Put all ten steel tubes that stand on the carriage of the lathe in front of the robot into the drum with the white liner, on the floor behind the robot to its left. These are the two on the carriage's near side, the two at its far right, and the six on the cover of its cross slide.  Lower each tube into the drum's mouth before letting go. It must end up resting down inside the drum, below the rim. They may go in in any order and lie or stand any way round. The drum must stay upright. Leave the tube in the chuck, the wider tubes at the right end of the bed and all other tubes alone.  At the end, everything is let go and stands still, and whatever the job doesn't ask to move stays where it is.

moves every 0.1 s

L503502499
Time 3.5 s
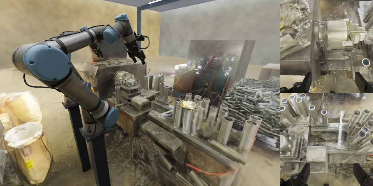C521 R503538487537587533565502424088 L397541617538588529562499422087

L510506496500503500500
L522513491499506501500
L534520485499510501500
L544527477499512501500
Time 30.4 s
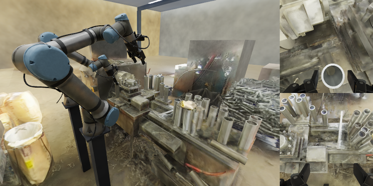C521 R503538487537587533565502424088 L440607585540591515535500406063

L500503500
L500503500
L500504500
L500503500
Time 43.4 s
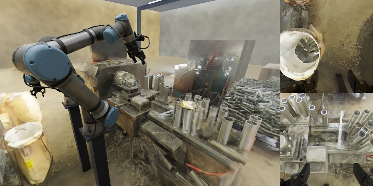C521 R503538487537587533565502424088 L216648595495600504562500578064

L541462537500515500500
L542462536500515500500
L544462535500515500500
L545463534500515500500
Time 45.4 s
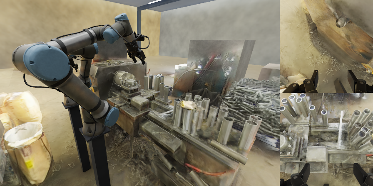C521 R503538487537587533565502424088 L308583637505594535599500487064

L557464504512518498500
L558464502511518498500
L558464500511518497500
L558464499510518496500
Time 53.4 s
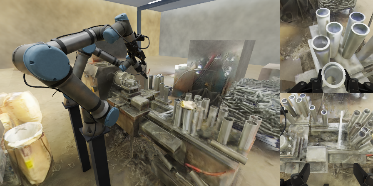C521 R503538487537587533565502424088 L521596608560577521532500405043

L500499500500500500460
L500495500500500500460
L500490500
L500476500
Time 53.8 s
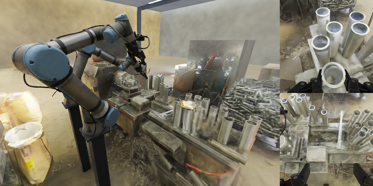C521 R503538487537587533565502424088 L521595608560578521532500405043

L501462501
L499444501
L497435501
L482433502500499499490
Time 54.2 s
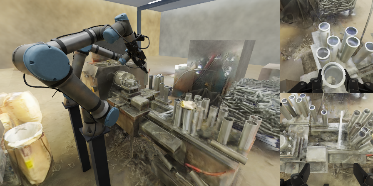C521 R503538487537587533565502424088 L520577608560578521532500405043

L469439503500498499490
L454447503500497499490
L450452503501497499490
L446457503501496499490
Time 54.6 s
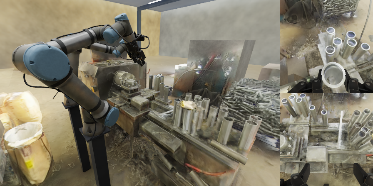C521 R503538487537587533565502424088 L504559609559577523536500407043

L445459504501496499490
L444461503500495499490
L443461503500495499490
L443461503500494500490
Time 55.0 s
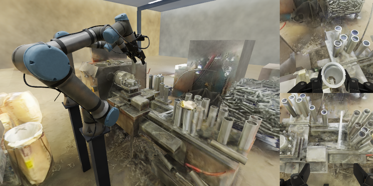C521 R503538487537587533565502424088 L484545611558577526542500409043

L443462504501494500490
L443462504501494500490
L443463503501494499490
L443462503500493499490
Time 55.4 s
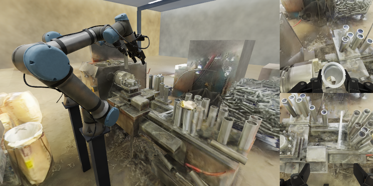C521 R503538487537587533565502424088 L463532612556577531549500413043

L443463503500493499490
L442462503500493500490
L443461503501493499490
L443461503501492499490
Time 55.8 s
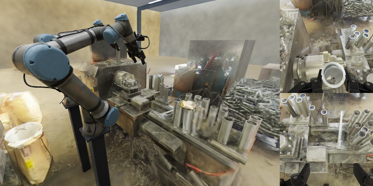C521 R503538487537587533565502424088 L442520613552577536557500418043

L443462504501492499490
L443461503501492500490
L443462503501492500490
L443462503501491500490
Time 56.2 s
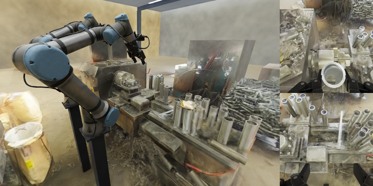C521 R503538487537587533565502424088 L423508615549577541564500423043

L443462503501491499490
L443462503501491499490
L443462503501491499490
L452468502500492500490
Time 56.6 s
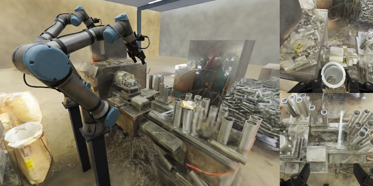C521 R503538487537587533565502424088 L400494616544577547574500432043

L461474501501494500490
L480485500501497500490
L492492500
L501498499
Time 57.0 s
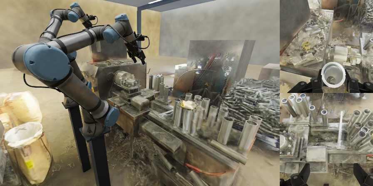C521 R503538487537587533565502424088 L393489616542577549576500435043

hold
hold
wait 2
L498500504500499500490
L489504515499496500490
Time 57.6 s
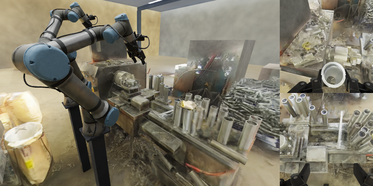C521 R503538487537587533565502424088 L392489617541577549577500436043

L476512532497491501490
L459520549496485501490
L443528561495480501490
L424534568494476501490
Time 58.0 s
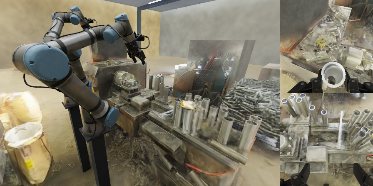C521 R503538487537587533565502424088 L376496635530579553588498452043

L406542569492473501490
L387548565491469501490
L370554555491467500490
L355559541491464499490
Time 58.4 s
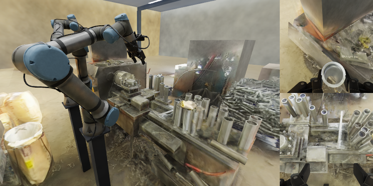C521 R503538487537587533565502424088 L334514658509585552599496490043

L403540521494477499490
L398543508493476499490
L380551494493472498490
L392546493493475498490
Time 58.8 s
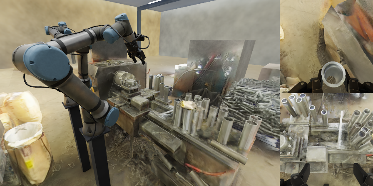C521 R503538487537587533565502424088 L292531660494589544597495525043

L396547477494475498490
L386554460493472497490
L398549462494475498490
L408548451494476497490
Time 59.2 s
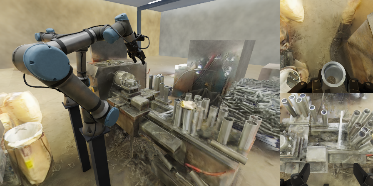C521 R503538487537587533565502424088 L257547649485593534585495552043

L405554433494473496490
L416548438494476497490
L430546433495477496490
L433550421495476496490
